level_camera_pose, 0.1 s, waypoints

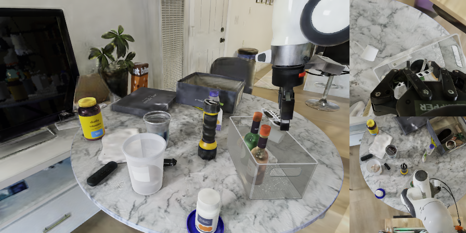R 313 278 506, 13 99 -8, -39 -2 -92, 53. Camera 444, 0 45 89, 100 0 0
R578570376513599492461498408053

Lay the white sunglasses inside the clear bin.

R577570376511599493462497407013
